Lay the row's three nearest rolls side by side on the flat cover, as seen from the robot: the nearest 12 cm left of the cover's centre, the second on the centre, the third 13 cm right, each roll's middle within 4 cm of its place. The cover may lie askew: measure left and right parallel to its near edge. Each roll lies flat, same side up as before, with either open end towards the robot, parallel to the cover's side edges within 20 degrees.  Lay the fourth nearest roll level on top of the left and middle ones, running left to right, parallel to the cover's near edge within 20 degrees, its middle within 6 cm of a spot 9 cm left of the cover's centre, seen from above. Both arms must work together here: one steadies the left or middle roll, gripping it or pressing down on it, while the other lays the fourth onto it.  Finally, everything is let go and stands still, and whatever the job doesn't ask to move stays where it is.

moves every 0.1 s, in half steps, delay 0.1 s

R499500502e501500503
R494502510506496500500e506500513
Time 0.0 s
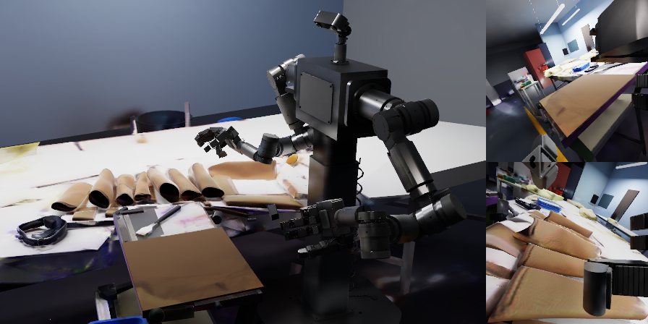C520 R460676777413535465525471408124e553675794 L537673576413535465463502593129e621659571

R487502517512492502500e510502525
R481502523518488505500e512502535
R475502525524484505500e517500545
R473502526529480503500e520498555
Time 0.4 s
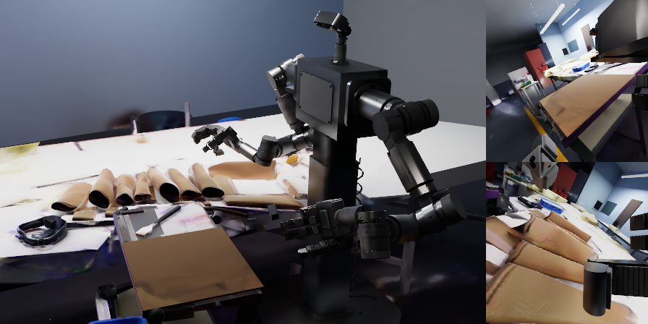C520 R456675780415536462533482407124e555675800 L537673576413535465463502593129e621659571

R472502528532476501500e521494562
R473504526535472503500e523490569
R477508521539470500500e523486573
R479512516542466497500e522482577
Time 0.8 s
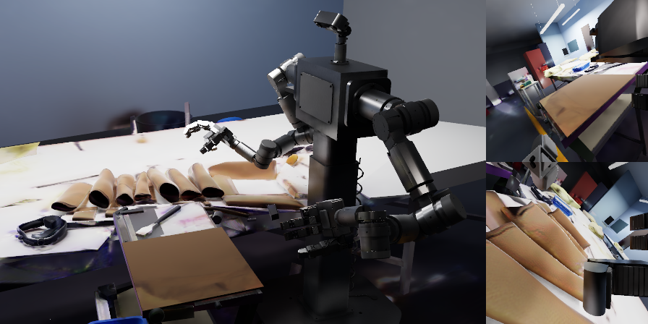C520 R450675785422544457551506414124e559674813 L537673576413535465463502593129e621659571

R482518512543464495500e521476579
R489526513546464492500e519470578
R496534509547462488500e517466577
R503542510547462484500e516462575
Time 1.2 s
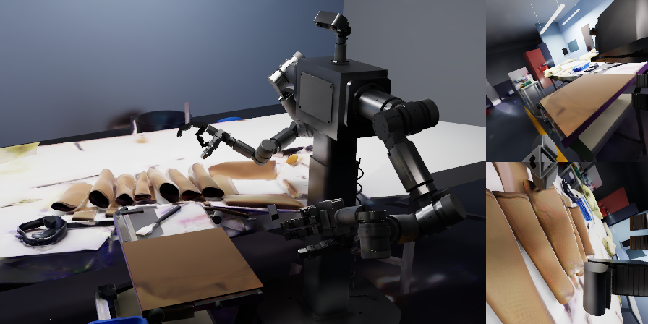C520 R447679787436562455572528437124e563668830 L537673576413535465463502593129e621659571

R506548511546464481500e512460569
R511550515544466480500e508458563
R517550522542470480500e505458560
R520550525540474479500e501458552
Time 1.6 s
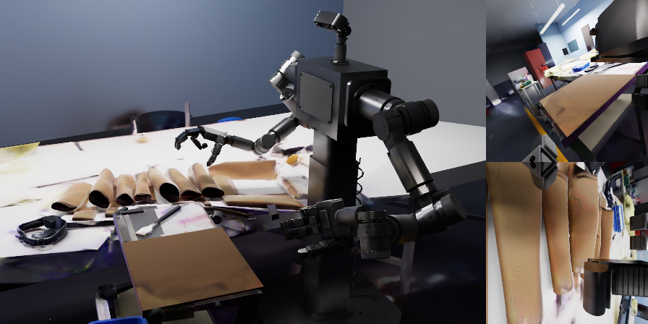C520 R449689790457583465589534470124e565660844 L537673576413535465463502593129e621659571

R522548528538476480500e500462545
R522542528532480482500e498464538
R519534529527484485500e497470531
R516526525522488487500e497474525
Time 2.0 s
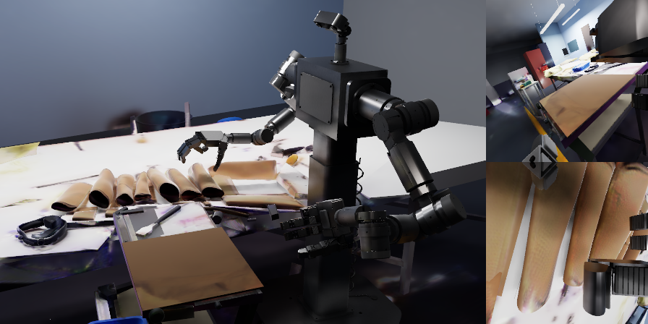C520 R453698795474595483596526494124e565652853 L537673576413535465463502593129e621659571

R512520520519492490500e497482518
R506512511509496493500e498490510
R502504505e501496503
R501500503
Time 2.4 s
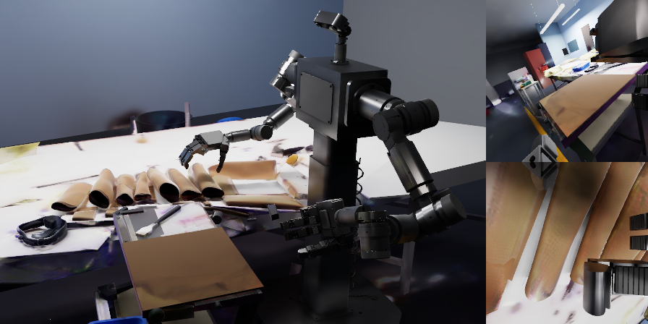C520 R455702798480598493598520503124e564649857 L537673576413535465463502593129e621659571

hold
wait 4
R499512502500500500490 L488502498503484497483
R499524502500500500490 L477502498506468496483
R499526502500500500495 L474500496505464498500e527516525
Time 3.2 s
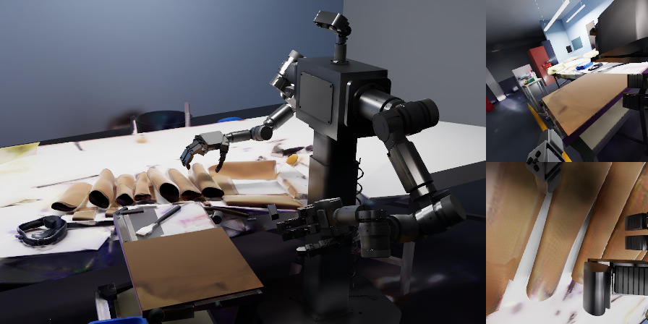C520 R455704799480598493598520502111e564649857 L535673576417537459456501590109e622660573

R499524502500500500491 L473504498506466496500e526514523
R499526502501500498494 L473502498507468498500
R497526501500500500492e476498508 L473502498507468498500
R501526503e477496510 L475504499505468498500
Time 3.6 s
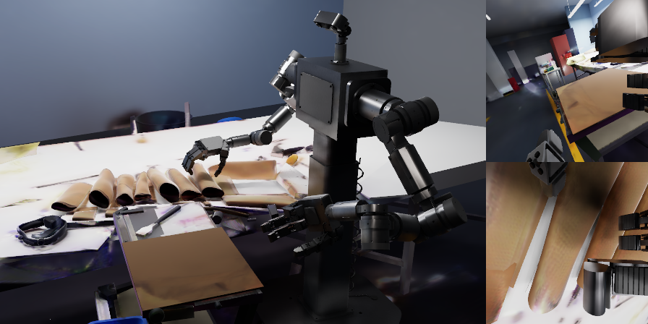C520 R455709799481598493598519502093e561650857 L530674576431542441434498575110e625665580

R506524502 L473502498504470500500
R506524502 L473502498504470501500
R506524502 L473502498504470501500
R506524502 L472502500503472503500
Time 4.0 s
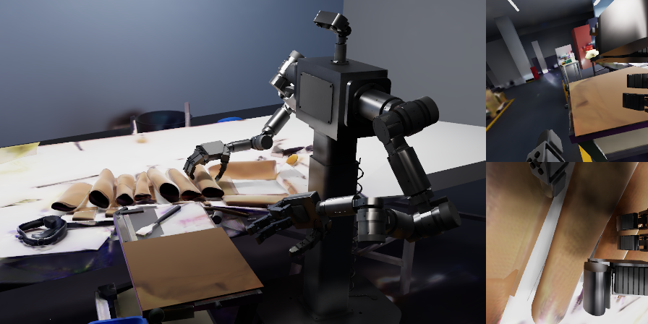C520 R456715800481598493598519502092e558650858 L524674575447544428418496558110e624670589

R504524501 L474504501501474503500
R498516499500500500493e481500505 L474504501501474503500
R494508498500500500493e480496507 L474502501500474504500
R490502498500500500460 L474502501500474504500
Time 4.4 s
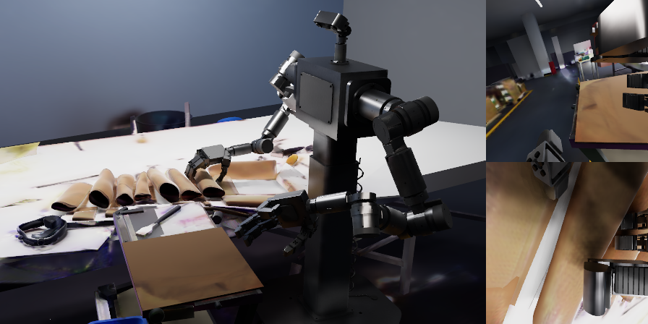C520 R456719799481598493598519502085e555651858 L518675575462544419409494540110e622673600

R488502498500500500460 L474504501500476504500
R494502498500500500460 L473504503498478506500
R500500500500500500460 L473502503497478507500
R500500500500502500460 L473502503497478507500
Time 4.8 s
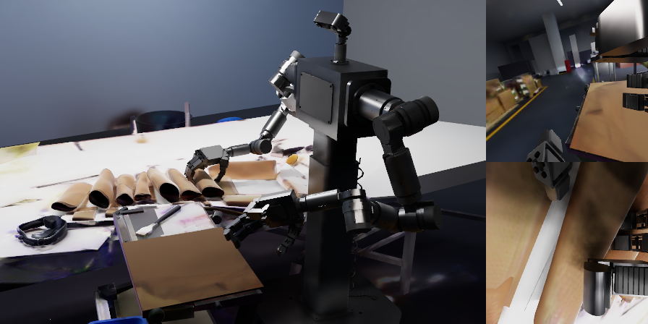C520 R455719799481598493598520503077e553651858 L512676575475542413403490523110e619675612

L475504503495478507500
R500492500e491490512 L475504503495480507500
R500484500e494486515 L473504504495480507500
R502478501 L474498507493482508500
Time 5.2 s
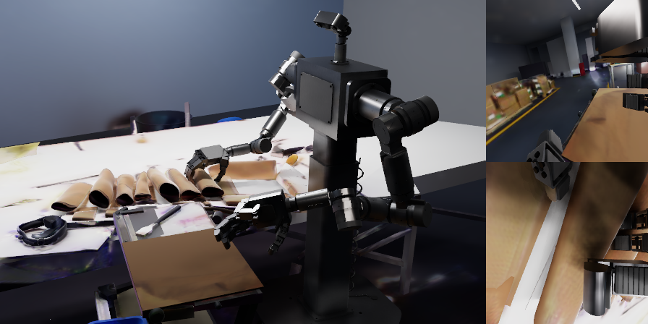C520 R455719799481598493598519502077e553651859 L506676576487537408401485507110e616675625

R504474501 L474494505493482508500
R504474501 L476490506493482508500
R504474501 L479486505490484509500
R504474501 L481482505488486508500
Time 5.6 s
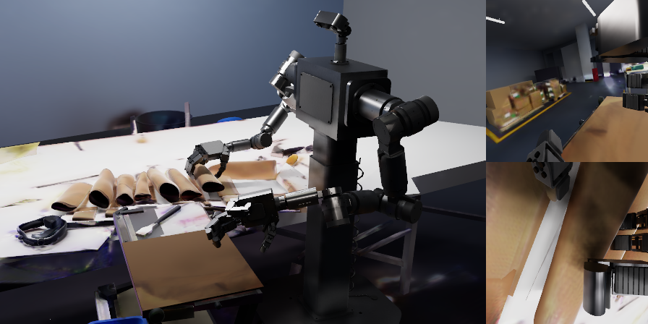C520 R455713799481598493598519502077e555648860 L501674577498531405402479495110e613672637

R504474501 L484480502488484508500
R504474501 L486480503486486508500
R504474501 L485480505486486508500
R504474501 L485478505486486509500
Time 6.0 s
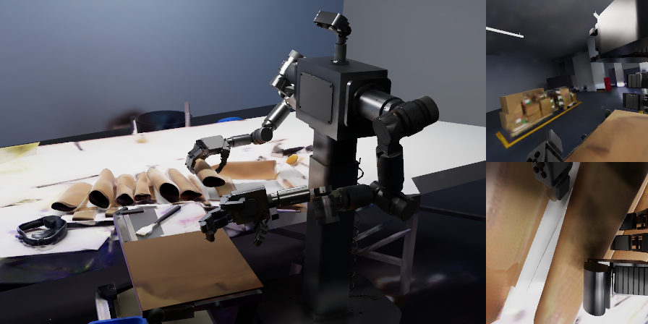C520 R456707799481598493598519502077e558646862 L497670578507521402405472487110e611670643

R504474501 L485480505484488509500
R504474501 L486478503482488508500
R503474503 L486478503480490507500
R501486503 L492486503490494505500
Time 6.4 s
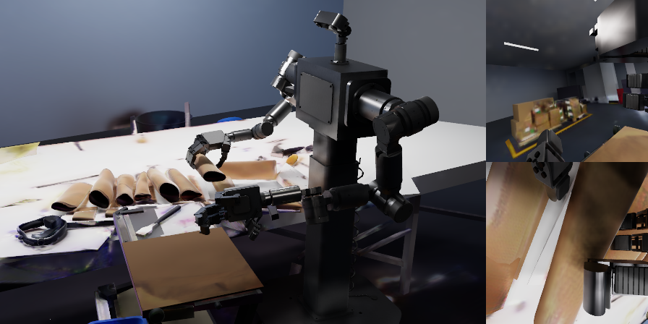C520 R457701800481598493598519502077e561644862 L494665579515509402408464482110e611670642

L499496502
hold
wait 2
L492496505503500503500e494500498
L472486522517502513500e480498497
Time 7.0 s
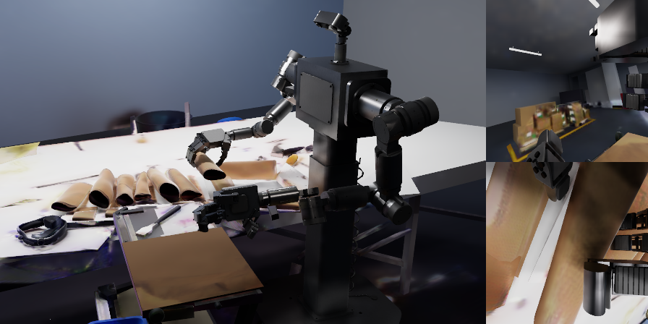C520 R457700800481598493598519502077e562643863 L493664579517507402409462482110e610670640

L446474546531504525500e462494498
L421458572543508534500e443488497
L403442602558512539500e431482497
L394426631565518542500e420474497
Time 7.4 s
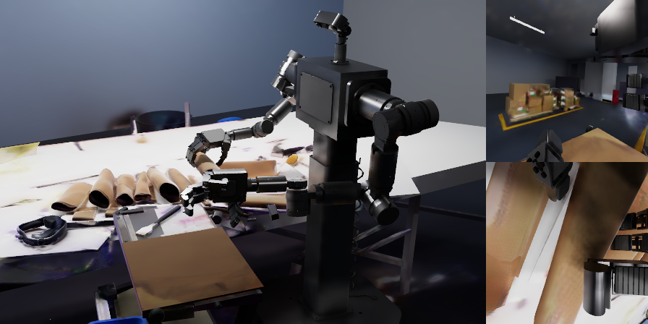C520 R457700800481598493598519502077e562643863 L480658592508536407417451474110e601668640

L394414659570524542500e417466494
L402396677561526536500e410456495
L418396691561530530500e412448496
L438398701555532525500e415442493
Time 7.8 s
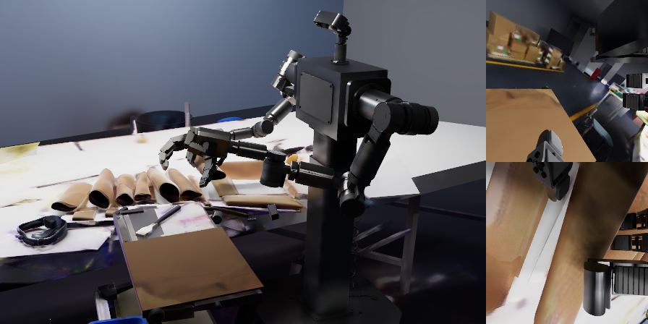C520 R457700800481598493598519502077e562643863 L458640627478575438426445461110e583660638

L462406689548530521500e421436493
L479414672538528517500e429434494
L493432645529522513500e439434496
L501446614521516512500e449438498
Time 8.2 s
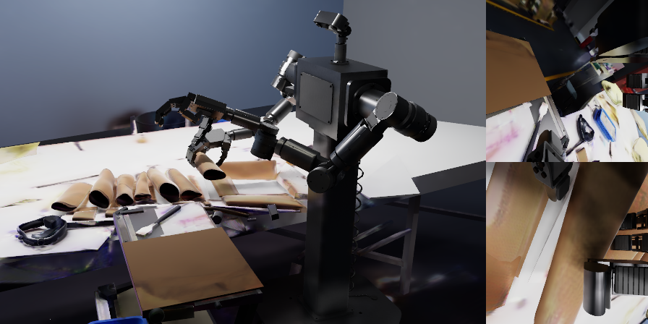C520 R457700800481598493598519502077e562643863 L451623667457587475424450458110e567647637

L501454580515510512500e458442497
L502462556509506510500e468450499
L502474535505502508500e478464500
L500484517504502506500e489480500
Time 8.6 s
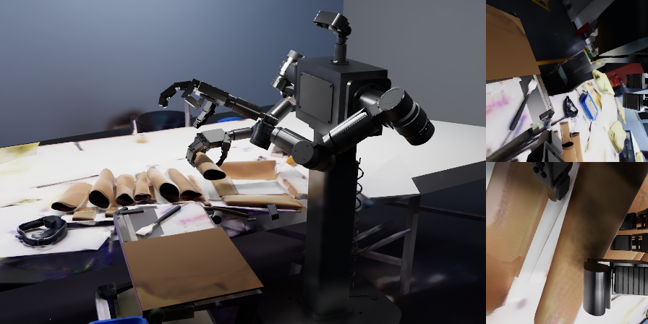C520 R457700800481598493598519502077e562643863 L451614683449585488425449458110e559636637

L500494504e496494499
hold
hold
hold
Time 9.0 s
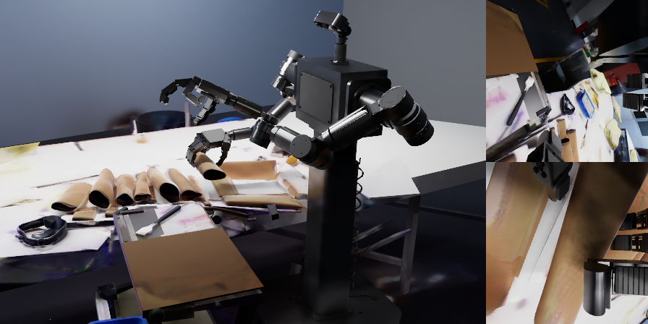C520 R457700800481598493598519502077e561644862 L451613685447584489426448458110e558634637

hold
R498500495e496504499
R488500482496502505490e494520487
R473496464494504510490e490540470
R460492442492506514490e483558455
R449482414487508517490e472572438
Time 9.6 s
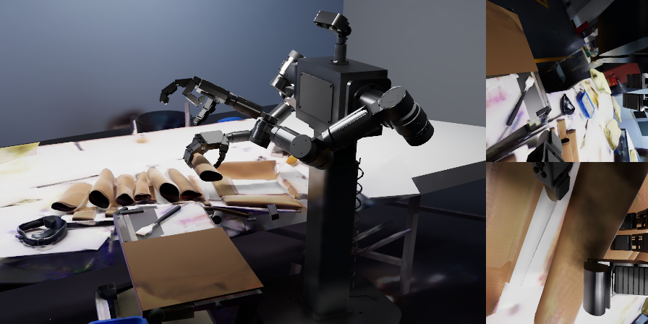C520 R453700794476597491597524499077e560649858 L451613685447584489426448458110e558634637

R441464385484506520490e459578422
R438444356481502523490e446578406
R437416334481500527490e432572392
R445386314480496529490e419558383
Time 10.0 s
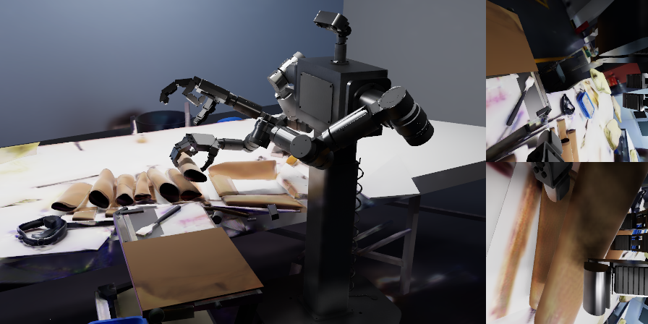C520 R440691768460590482592539493077e550665840 L451613685447584489426448458110e558634637

R454352307479492533490e410542378
R470332311480492535490e409524375
R492326326483490534490e414506383
R510328352486490531490e424494398
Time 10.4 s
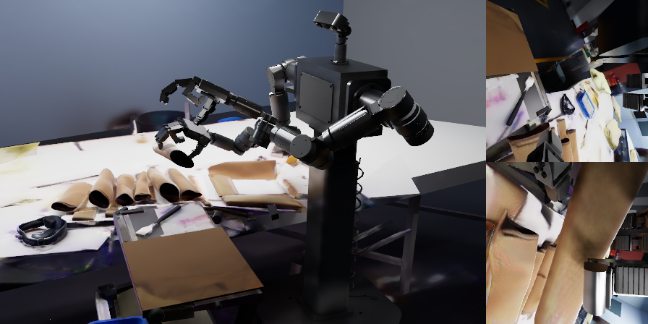C520 R432660727441574468580559490077e532673815 L451613685447584489426448458110e558634637

R519348383489492528490e439486414
R522384416492494521490e454484435
R516428453495496513490e473488464
R506474483e490496488
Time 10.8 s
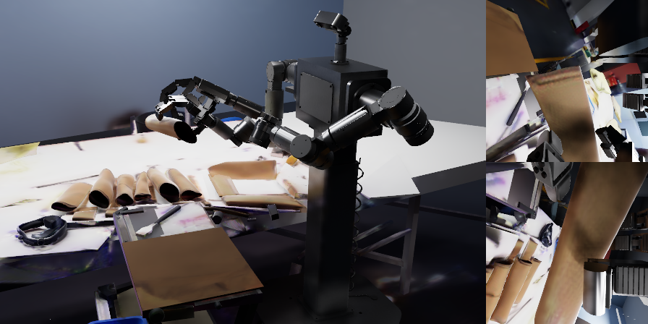C520 R436630704430559460568573490077e520671799 L451613685447584489426448458110e558634637

R501496498
hold
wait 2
R506490502
R510478506499500497490
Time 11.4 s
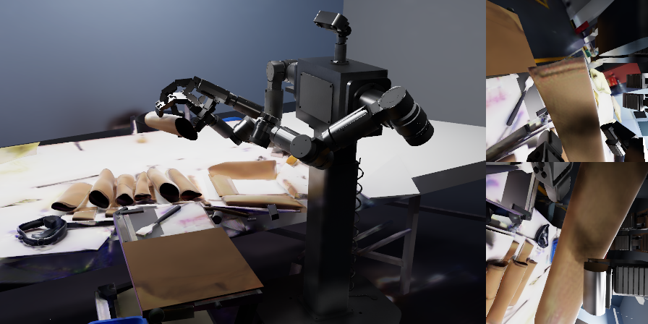C520 R437628703430558459567574490077e519670797 L451613685447584489426448458110e558634637

R512476507
R512478507
R513478505
R513478505
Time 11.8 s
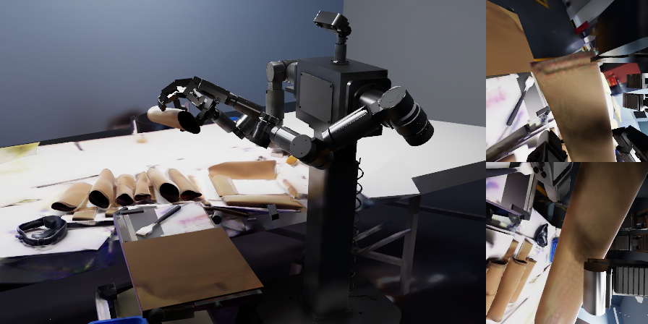C520 R439623705430559459567573489077e522671796 L451613685447584489426448458110e558634637

R512476507499498497490
R509482505
R507488503
R509488505
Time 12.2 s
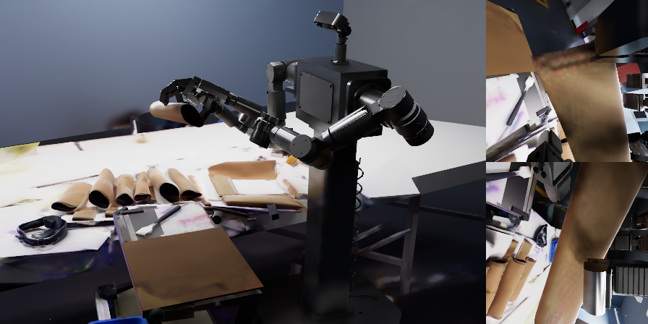C520 R442619706431559459568572489077e525672794 L451613685447584489426448458110e558634637

R506492502
hold
hold
hold
